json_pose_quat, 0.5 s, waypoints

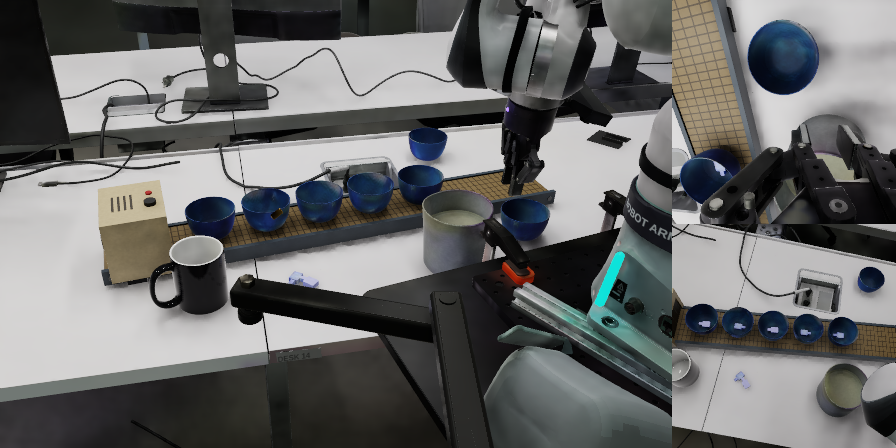R 390 -88 141, 14 -2 -99, -96 25 -14, 30. Camera -384 528 667, 79 -30 -54, -36 -93 0
{"arm": {"position": [0.390, -0.088, 0.141], "rotation": [0.048, -0.612, 0.788, -0.054], "gripper": 0.030}}

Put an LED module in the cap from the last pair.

{"arm": {"position": [0.416, 0.122, 0.130], "rotation": [0.020, -0.430, 0.903, -0.021]}}
